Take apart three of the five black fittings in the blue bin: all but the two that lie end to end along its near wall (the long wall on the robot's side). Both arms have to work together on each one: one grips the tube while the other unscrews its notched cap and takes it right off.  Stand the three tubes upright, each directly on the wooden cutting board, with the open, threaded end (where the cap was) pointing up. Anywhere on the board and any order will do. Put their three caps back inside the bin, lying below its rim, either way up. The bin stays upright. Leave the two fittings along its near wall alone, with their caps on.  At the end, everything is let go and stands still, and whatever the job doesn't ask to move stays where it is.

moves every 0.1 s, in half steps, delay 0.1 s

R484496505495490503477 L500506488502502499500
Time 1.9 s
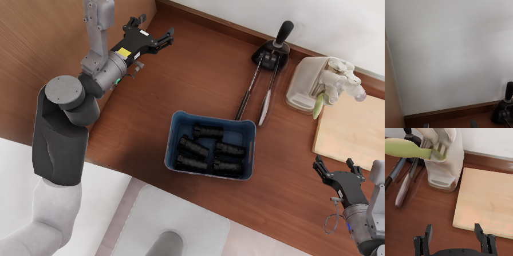C576 R587663274509559581599500489071e537654162 L476627348551526582585499447070e415654231

R467492511490480503477 L498512478503506498500
R449484519485468502485 L496524463503508498500
R433484524479460504500 L493530453506510499500
R422482529477456500500 L493538439505512497500
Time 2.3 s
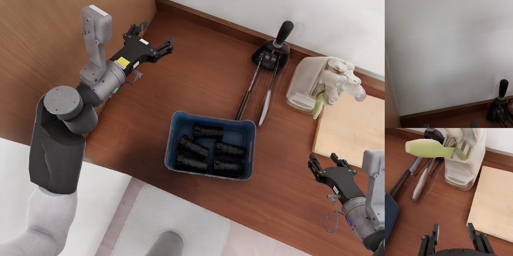C576 R577661276492566575600504506048e547650163 L476629343555523580582499443070e411654225

R414482529477456497500 L491544431505512497500
R406486526477454493500 L492546421506514499500
R402488524478452490500e593428561 L491548416506514499500e440478412
R403492521480454486500e581424568 L491548412504514500500
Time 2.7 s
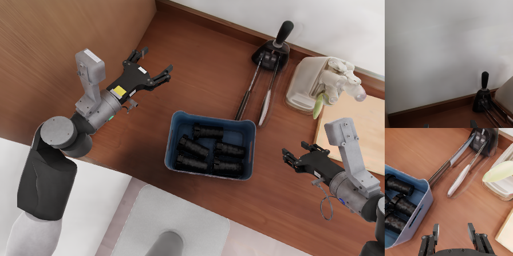C576 R557659281471577556592508538048e566640172 L475636329564516575576500435070e401653209

R412498521482456483500 L492550406504516500500
R409500520486456481500 L492546402504516500500
R414500520487456478500 L490548403504514502500
R419502516490456476500e521430593 L490544403504514502500
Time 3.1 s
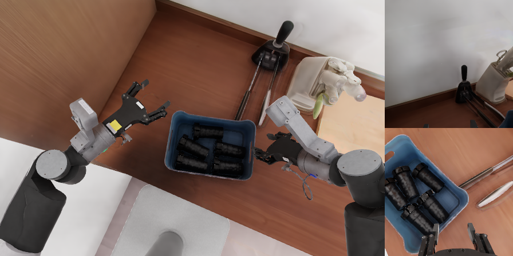C576 R538660284466587534576505565048e577627188 L475644310572511568568503427070e391645192

R429504517492456475500e513428590 L492544402502514503500
R446508514493454474500 L492540406502512503500
R450510514496454474500 L493536408502512503500
R464512510495458477500 L496530416502512503500
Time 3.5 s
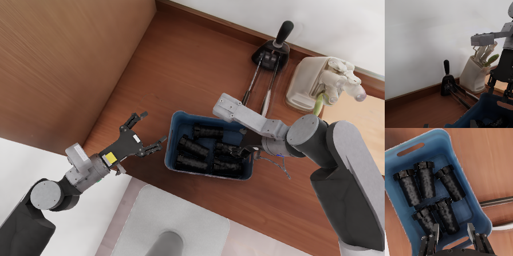C576 R523663286473594518551499586048e578615205 L473651291578509562561507421070e385635179

R475512508496458479500 L497526425501510502500
R488506507497466483500 L497520441499508503500
R493504504495474489500 L495520454499506503500
R500500504499486494500 L499508475
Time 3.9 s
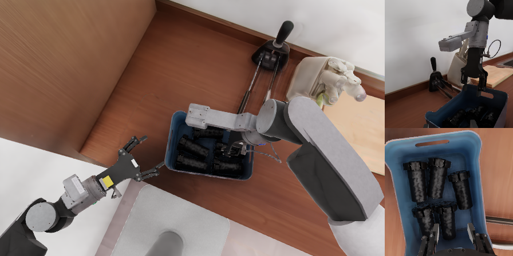C576 R518665287481598509526497597048e576606215 L472655277582510557556509418070e381627172

L499506491
hold
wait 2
R503510498496498498500
R505522497495496496500
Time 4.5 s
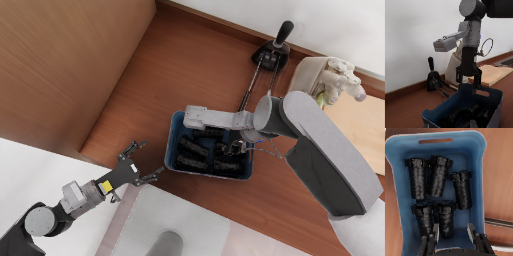C576 R519666287483598507522497598048e575603217 L472656275582510556555509417070e381625171

R510530494490494492500
R514534489486492488500e486466527
R517538490483492487500
R519540493483492484500
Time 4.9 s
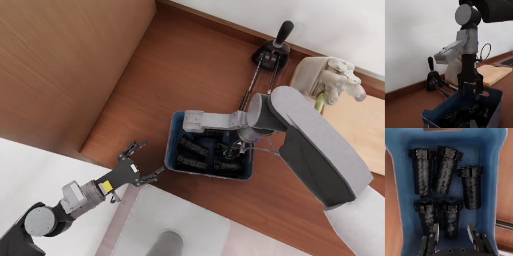C576 R520672285488599498517504598048e573600221 L472656275582510556555509417070e381625171

R510552497487494487500
R504560500493496488500
R502562499496498493500e477500521
R498560497498500497500e482498516
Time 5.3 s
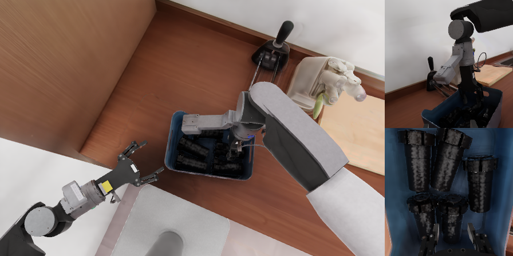C576 R522683284496599490514510598048e568599226 L472656275582510556555509417070e381625171

R507542503
R501530502
R499518498
R499508498e496492505
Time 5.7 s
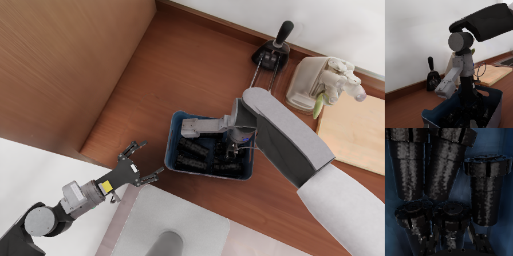C576 R522691285498599490515510598048e566599228 L472656275582510556555509417070e381625171

Re498490504
R504498502
hold
hold
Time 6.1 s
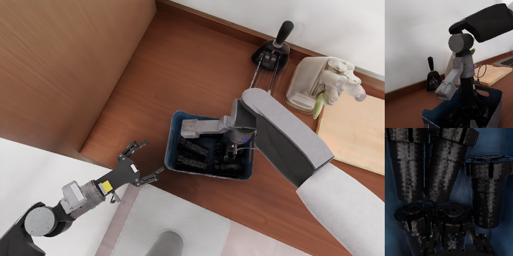C576 R522691285498599490514511598048e566598229 L472656275582510556555509417070e381625171

hold
hold
R500500500500500500460
R500500500500500500460
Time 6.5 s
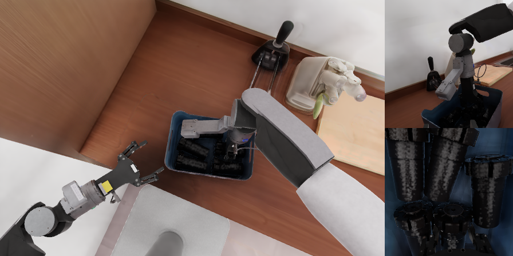C576 R522691285498599490514511598045e566598229 L472656275582510556555509417070e381625171

R500500500500500500460
R500500500500500500460
R500500500500500500460
R500488500 L517500501501504502500
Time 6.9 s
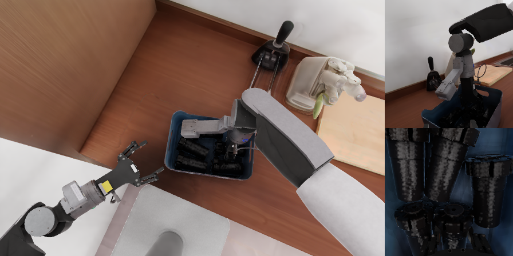C576 R522691285498599490514511598043e566598229 L472656275582510556555509417070e381625171

R500478500 L533500504504506502500
R501452502501498502490 L555494506507512500500
R499434503e513442499 L568494508508514502500
R500422507507488503490e516428495 L577492512509516504500
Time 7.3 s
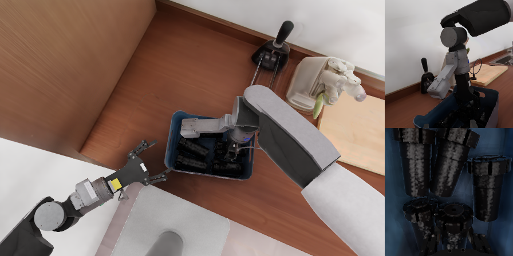C576 R522685284497599489514511598043e567594228 L480657276585510551550513414070e382630175

R505418509513476502490 L583490510511520503500
R509420506514472501490 L586486511512520504500
R512426504514468501490 L584488512511520507500
R520436502514468501490e523434472 L577484512510520505500
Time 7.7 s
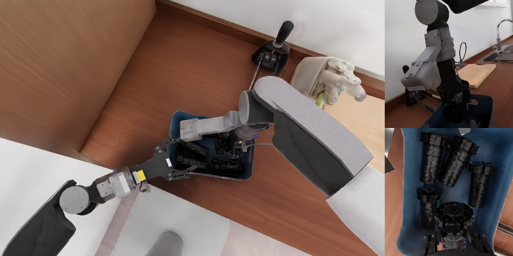C576 R522670285496600496496504600043e571582225 L496656277591512540537520409070e386641187

R528444500516470500490e522432468 L569484510510518505500
R537458499514476496490 L554488507510516505500
R532470499510482497490 L544488506508512505500
R518486499503492498490 L522494505504506502500
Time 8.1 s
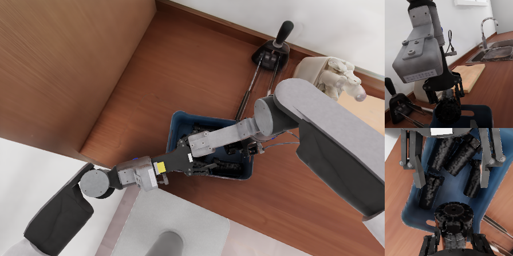C576 R527660285496600505476494597043e575572220 L508655279595514529525527407070e391647198

R506494499e500484496 L510492501
Re497486499 L503498501
L503496501
L502496499
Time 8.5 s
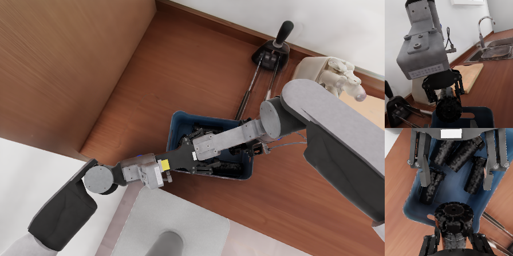C576 R528659284497600505474494596043e576570218 L510654279595514528523528407070e392649201

L502496499
L502496499
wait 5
L520500506503500501500
L539502511505498501500
L555506513505498501500
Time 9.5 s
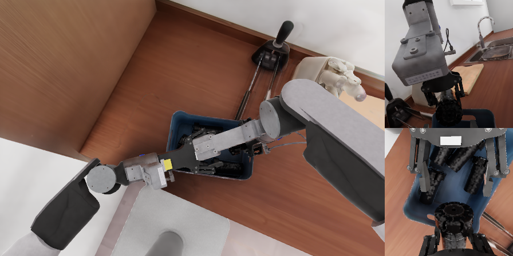C576 R528659284497600505474494596043e576570218 L513654280595514528523530407070e394650202

L562506514505500501500
L549504512505500501500
L532504511505500501500
L515506505
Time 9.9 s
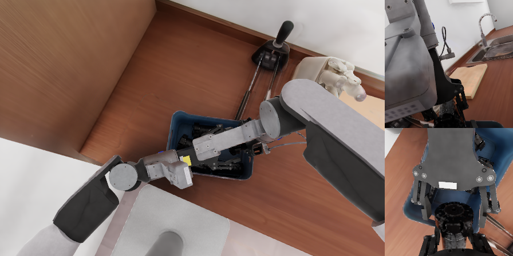C576 R528659284497600505474494596043e576570218 L523654282595513529523534409070e401653206

L504504502
hold
L501504502
L501504502
hold
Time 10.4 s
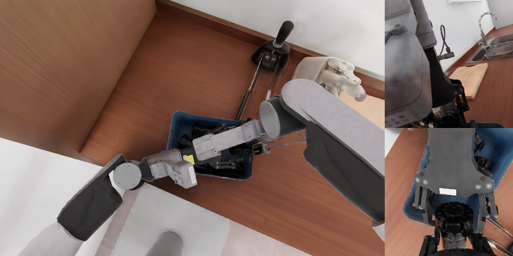C576 R528659284497600505474494596043e576570218 L524655283595514529523535409070e403653208

hold
hold
L500500500500500500460
L500500500500500500460
L500500500500500500460
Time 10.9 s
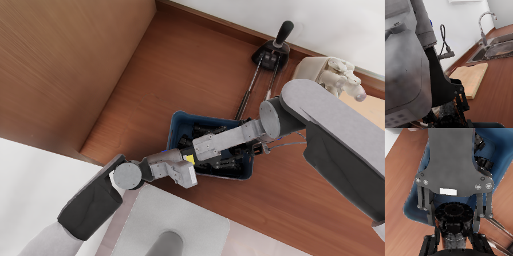C576 R528659284497600505474494596043e576570218 L524655283595514529523535409056e403653208

L500500500500500500460
L500500500500500500460
L500500500500500500460
R501500502511502503490 L500500500489498497490
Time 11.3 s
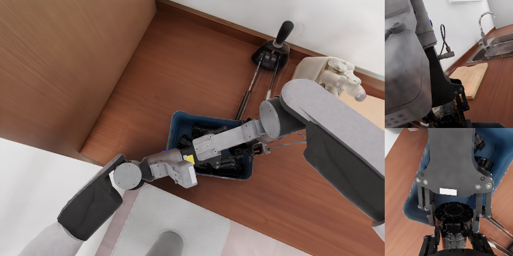C576 R528659284497600505474494596043e576570217 L524655283595514529523535409055e403653207

R501500502520502506490 L500500500477496493490
R500500500532504511490 L499500498459494487490
R499498503542506515490 L499500498448492484490
R502498499549508519490 L501498497439492481490e521500480
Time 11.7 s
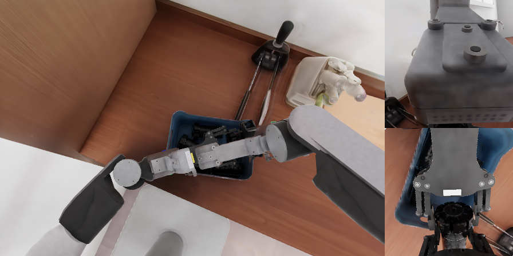C576 R528659285492597524476475594043e582572209 L524655283594514530528513405055e406654204

R502498499555510521490 L501498497434492479490e520500483
R501498497556512520490 L498500492435494481490
R502500496556512520490 L494500490434492479490
R504500495553510517490 L494500490436492480490e519496474
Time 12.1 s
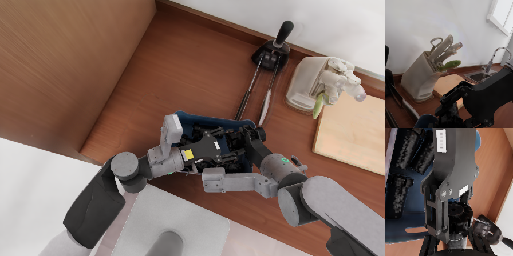C576 R528658287482577562488436576043e591581190 L524655284594514530533464413055e412654200

R503502493550510517490 L497502490440494482490e514496485
R500506493540508516490 L498504489459498490490
R500508493531506512490 L502506492470498493490
R516506500524506509490 L502504492478498495490e495500503
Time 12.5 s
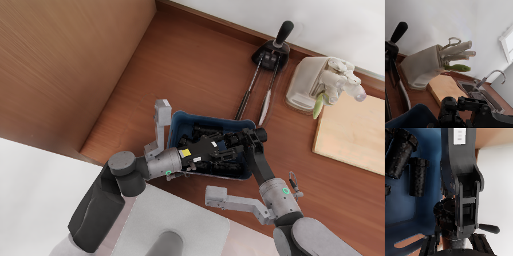C576 R528657287480549585501413550043e593589178 L523654283594514530531432433055e416653196

R530508503519504507490 L502502492484500496490e479502512
R541510506512504504490 L501502490493504500490
R545510508509504504490 L499500491
R526508505 L498498497e481502511
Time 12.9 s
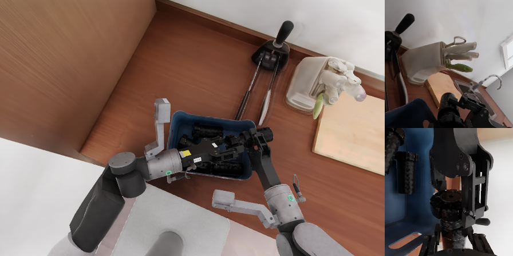C576 R533657288479536591507408538043e593592175 L523655282595515528530425441055e415653197

R513508499 Le481502511
hold
hold
hold
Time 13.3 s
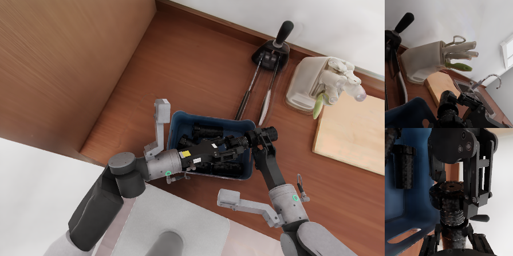C576 R536658288480535592507407537043e593592174 L523655282595515528529425441055e413653198

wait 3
R528504504499506505490 L500504500499500503490
R555508509498512513490 L500508500500500504490
R593514514498522520490 L502516499502502508490e475502524
R614520515498528527490 L503522501502502511490e469504533
R633522515499532533490 L501530502503502512490
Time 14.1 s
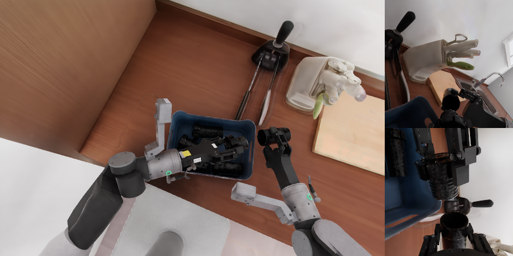C576 R548660290485534593523410537043e593592172 L523656282594519528532427440055e411654200

R640524516499534538490 L503530501503502512490
R646522517502536541490 L501534502502500515490
R647516519505538544490e497522495 L503534501502500515490e487502524
R645512520509538546490e496528500 L504536500502502515490e484502528
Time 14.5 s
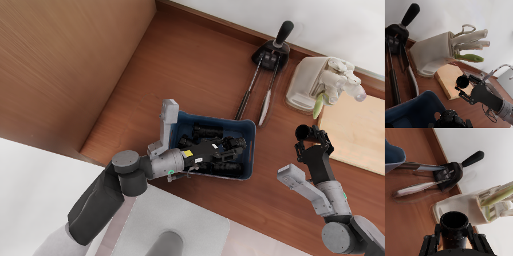C576 R576664293499531595557422526043e592594170 L523662283592527528539431439055e409654204

R641516517513538548490 L503538501503502517490
R641514517516540546490 L503538501501500518490
R641510520518540545490 L504538500500500516490
R637508518521540543490 L509536499500500516490
